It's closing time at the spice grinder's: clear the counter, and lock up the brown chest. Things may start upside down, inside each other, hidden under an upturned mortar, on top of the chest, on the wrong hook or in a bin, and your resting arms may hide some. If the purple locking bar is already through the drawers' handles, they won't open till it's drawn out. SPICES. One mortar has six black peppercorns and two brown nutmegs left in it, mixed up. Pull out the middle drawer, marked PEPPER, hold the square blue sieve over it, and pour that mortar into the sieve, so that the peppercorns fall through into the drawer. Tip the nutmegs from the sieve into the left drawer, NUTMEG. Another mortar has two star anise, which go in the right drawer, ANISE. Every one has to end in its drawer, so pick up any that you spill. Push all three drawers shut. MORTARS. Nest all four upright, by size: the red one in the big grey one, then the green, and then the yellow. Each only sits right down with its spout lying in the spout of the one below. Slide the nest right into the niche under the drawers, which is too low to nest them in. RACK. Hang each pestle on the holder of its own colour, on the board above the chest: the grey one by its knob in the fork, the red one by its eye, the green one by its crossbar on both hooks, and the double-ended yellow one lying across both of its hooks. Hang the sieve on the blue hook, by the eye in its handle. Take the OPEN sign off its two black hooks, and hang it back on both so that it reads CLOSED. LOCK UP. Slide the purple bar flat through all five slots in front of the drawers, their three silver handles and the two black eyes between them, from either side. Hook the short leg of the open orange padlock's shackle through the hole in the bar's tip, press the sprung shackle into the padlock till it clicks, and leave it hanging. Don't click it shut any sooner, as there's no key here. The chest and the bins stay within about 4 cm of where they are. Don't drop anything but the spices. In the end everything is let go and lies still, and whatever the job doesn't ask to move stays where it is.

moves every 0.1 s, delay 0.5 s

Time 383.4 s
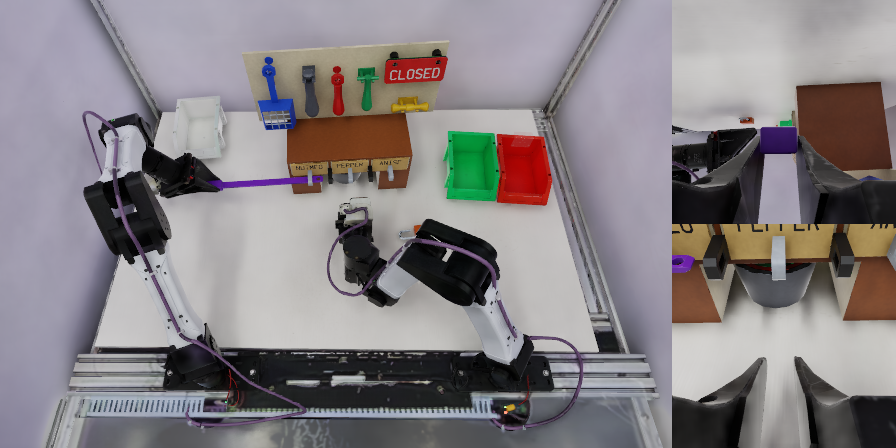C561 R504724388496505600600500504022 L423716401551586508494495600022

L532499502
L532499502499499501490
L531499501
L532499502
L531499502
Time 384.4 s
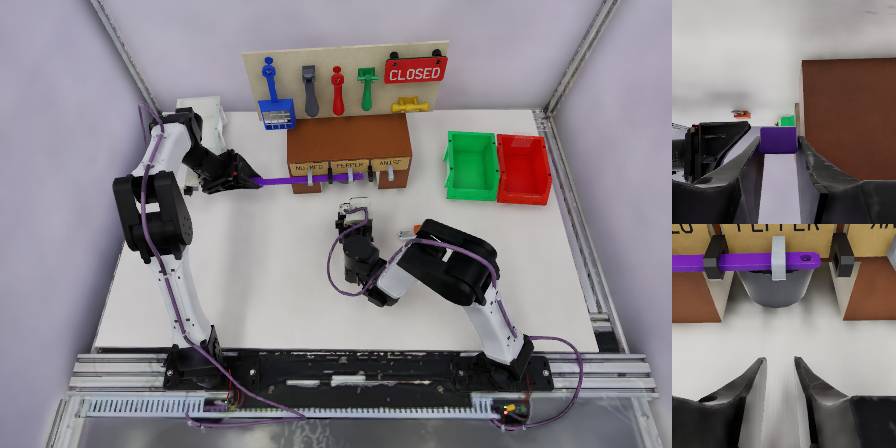C561 R504724388496505600600500504022 L447716403551586505494498600022

L511499501500499501490
L509499501
L511499501
L512499501
L511499502
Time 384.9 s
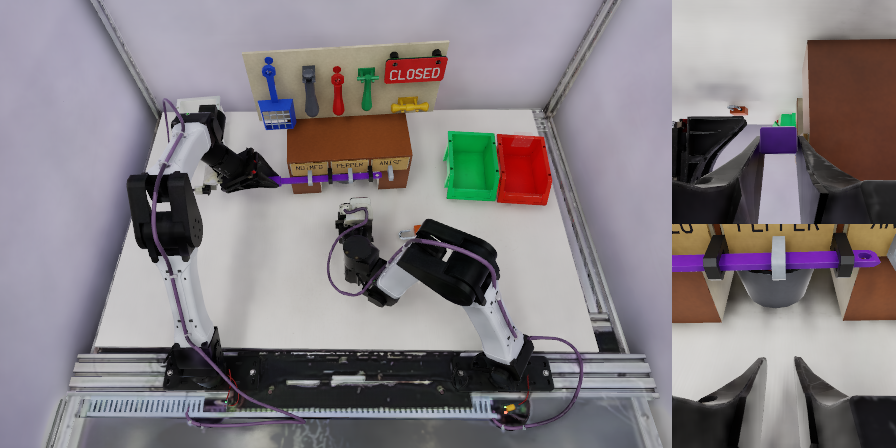C561 R504724388496505600600500504021 L458716403551586503494500600022

L511499502
L508499502
L506499502
L504499502
L503499502
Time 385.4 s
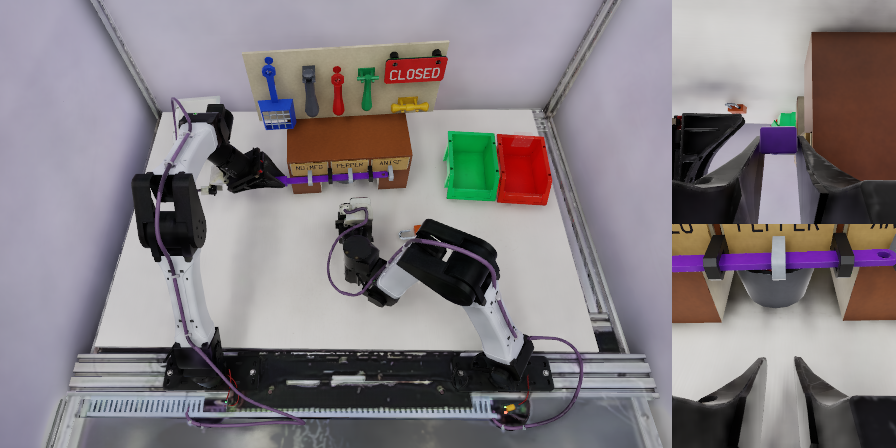C561 R504724388496505600600500504021 L461716403551586502493501600022

L503499502
L503499502
L503499502
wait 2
L497499500
L497500500
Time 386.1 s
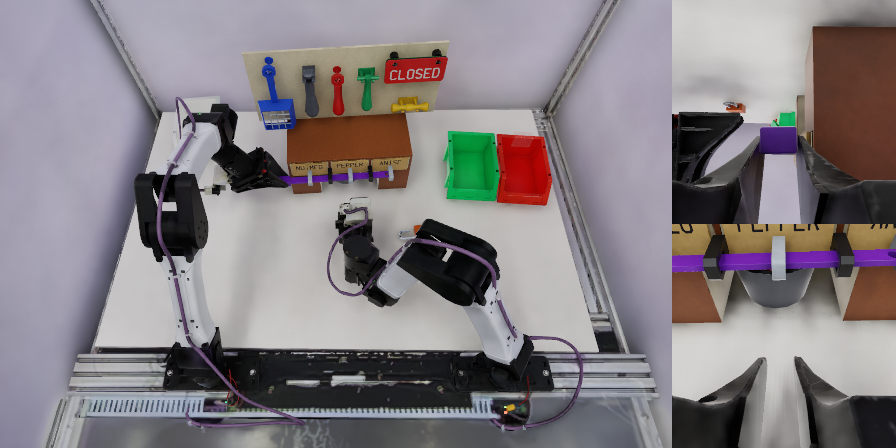C561 R504724388496505600600500504021 L464716403551586502493501600022

L497500500
L498501500
L498501499
L499501499
hold
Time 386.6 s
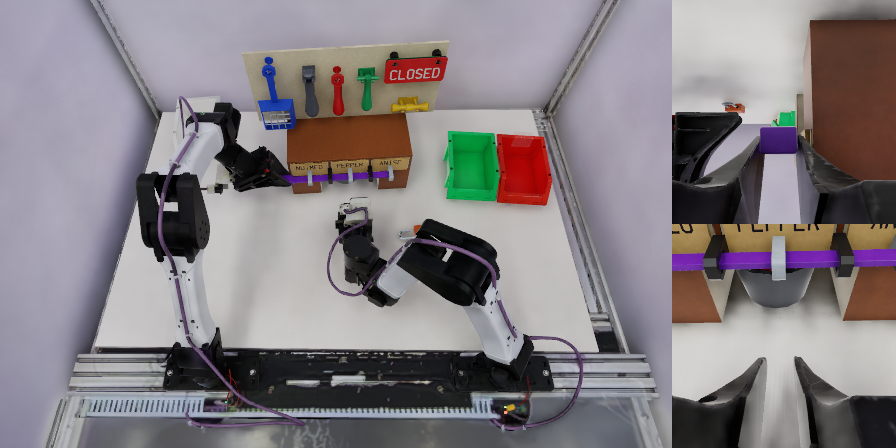C561 R504724388496505600600500504021 L465716404551586503494500600022

hold
hold
R504501499496497496500 L500501500500500500514
R508501499492494492500 L500501500500500500509
R513500498488491487500 L500501500500500500508
R518501497485489484500
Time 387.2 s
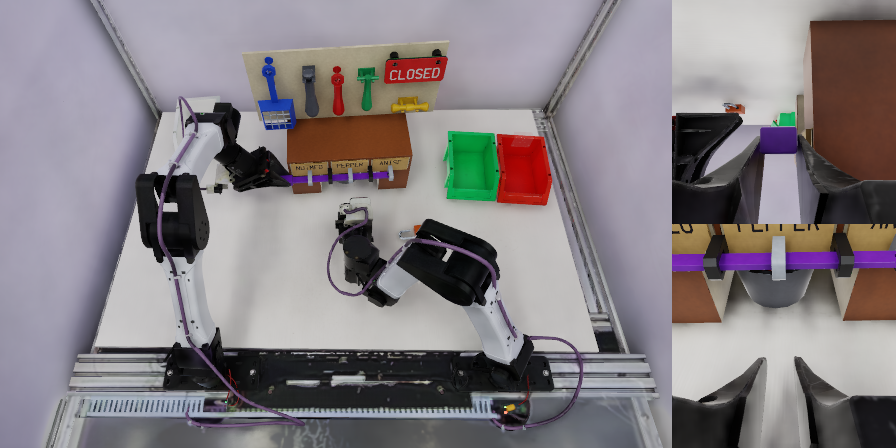C561 R504724388496505600600500504021 L465715404550586504494499600022

R523508496482488482540
R525517494480487479540
R525523491478486477535 L500501497499500500511
R526524489478485475509 L500501494499500500511
R526523487478484475505 L492503495499500505509
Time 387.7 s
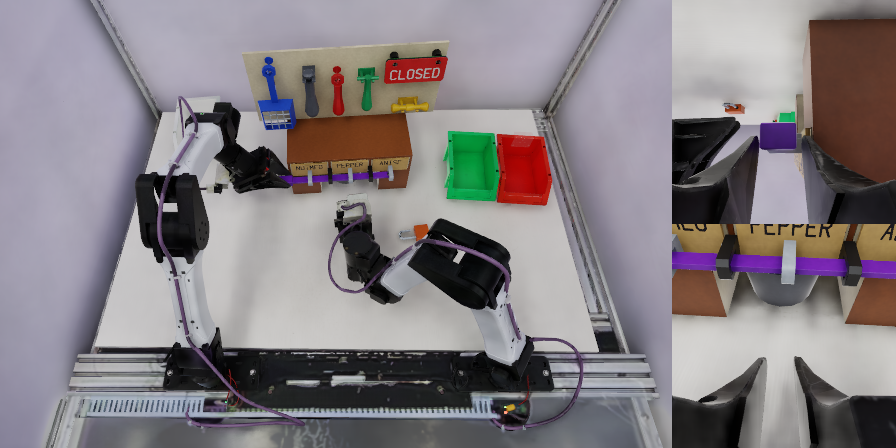C561 R504721388490510599599495511021 L465715404550586504494499600031

R526520487479484475500 L483503498500500510500
R525515488479484476500 L476504501500500514500
R523511490480483477500 L472505502500500517500
R522506492481483479500 L468503504500500519500
R523505491481483479500 L466503505500500519500
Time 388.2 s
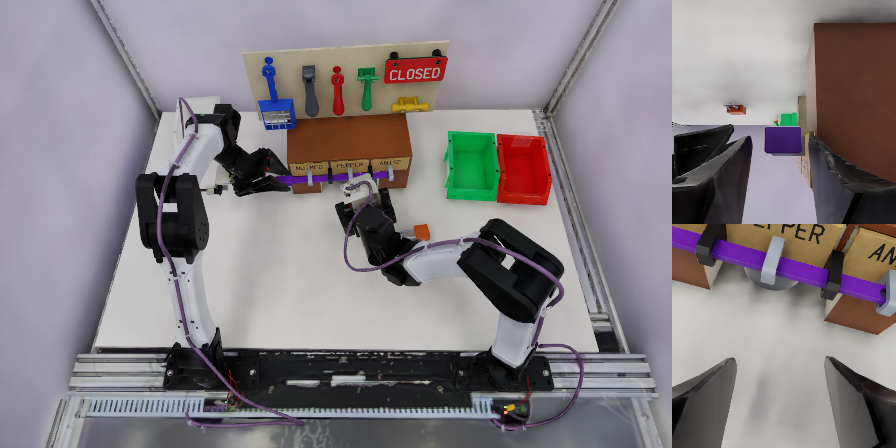C561 R510719388480528594595482525067 L465716403550586503494500600041

R524505489481483479500 L473503504500500515500
R525505488481483479500 L480504502499500510500
R525505488482483479500 L488504501498500506500
R526504488482483479500 L491502502499500504500
R526504488482483480500 L493501502499501503460
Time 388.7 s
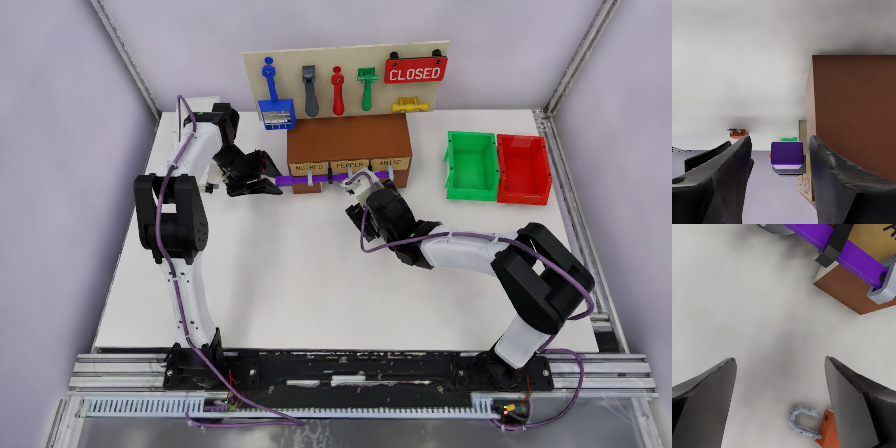C561 R520722385475556579581467549068 L459718403537593503494499600042

R526505488481483479500 L494501503499501502460
R526510487480483479500 L495502503499500501472
R526514486479483478500 L496505501
R527518485478483477500 L498509498
R528517485478483477500 L500507498
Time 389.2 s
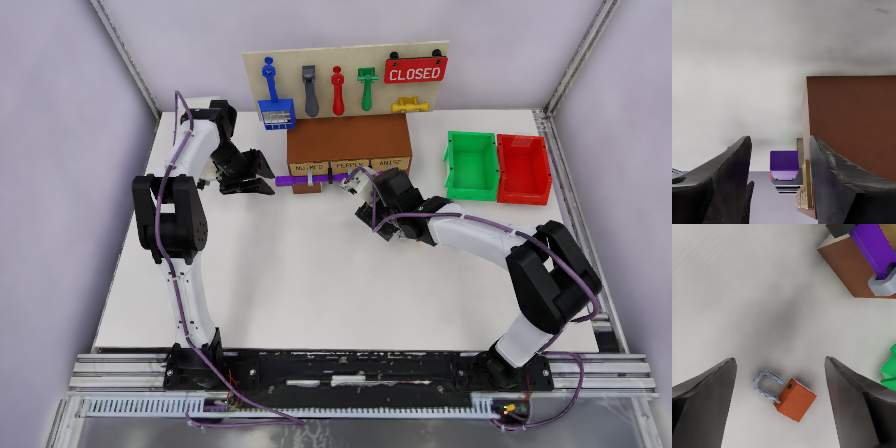C561 R527721383477575562562462569068 L454718403528596503494498600035

R527515486479483477500 L501503499
R527514486479483478500
R526514486479483477500 L507500500
R526514486479483477500 L514500501
R525514487480484478500 L520500501
